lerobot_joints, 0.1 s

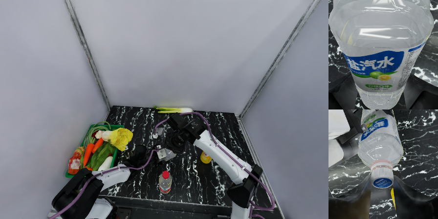R joints 46 111 119 -75 -8 -34, 286 1 217, 16 37 -91, 98 -15 11, 29. L joints -29 82 29 31 29 29, 299 61 100, 47 -81 -34, -87 -39 -29, 56. Camera -64 42 868, 70 4 -72, 7 -100 1
{"right_j1.pos": 46.0, "right_j2.pos": 111.3, "right_j3.pos": 118.6, "right_j4.pos": -74.9, "right_j5.pos": -8.5, "right_j6.pos": -34.4, "right_grip.pos": 33, "left_j1.pos": -29.5, "left_j2.pos": 82.4, "left_j3.pos": 28.9, "left_j4.pos": 30.9, "left_j5.pos": 28.6, "left_j6.pos": 29.1, "left_grip.pos": 64}

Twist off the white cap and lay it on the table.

{"right_j1.pos": 48.4, "right_j2.pos": 105.0, "right_j3.pos": 108.5, "right_j4.pos": -70.7, "right_j5.pos": -8.0, "right_j6.pos": -74.1, "right_grip.pos": 0, "left_j1.pos": -29.1, "left_j2.pos": 83.1, "left_j3.pos": 29.4, "left_j4.pos": 32.7, "left_j5.pos": 28.9, "left_j6.pos": 29.1, "left_grip.pos": 19}
